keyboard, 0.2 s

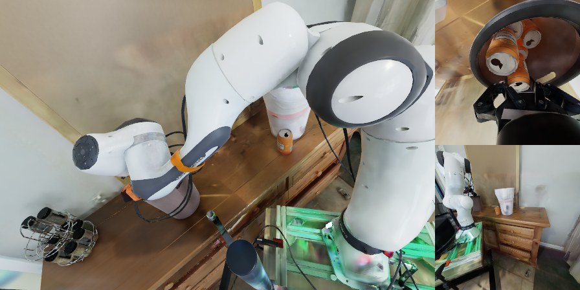R -366 492 387, -14 86 49, -96 0 -27, 57. Camera 725, -20 73 65, 96 27 0

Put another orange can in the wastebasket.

> x41
